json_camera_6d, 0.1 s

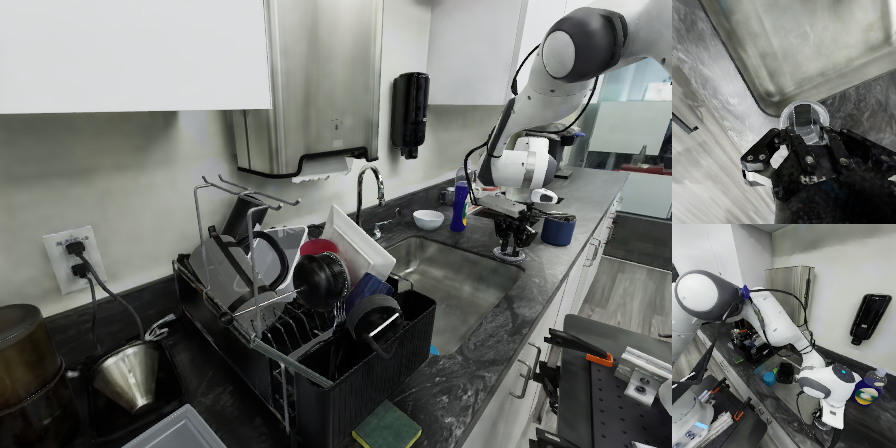R 547 85 1016, 0 94 34, -35 -31 88, 39. Camera 464, 0 -94 -35
{"arm": {"position": [0.547, 0.085, 1.016], "rotation": [-0.936, 0.121, -0.332, -0.353, -0.315, 0.881], "gripper": 0.039}}

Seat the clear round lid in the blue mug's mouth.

{"arm": {"position": [0.548, 0.092, 1.021], "rotation": [-0.935, 0.129, -0.331, -0.355, -0.320, 0.878], "gripper": 0.039}}
